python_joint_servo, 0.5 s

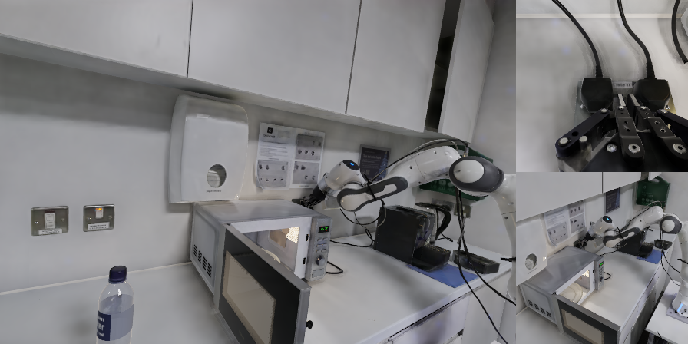R joints -14 26 24 -95 -38 161 33, 815 116 209, 70 2 -71, -3 100 0, 9. Camera -119 960 484, 86 -51 -10, -50 -86 10
arm.servo_j([-0.244, 0.461, 0.426, -1.653, -0.655, 2.808, 0.574])
arm.gripper.move(0.009)

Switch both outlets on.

arm.servo_j([-0.249, 0.475, 0.436, -1.630, -0.648, 2.810, 0.559])
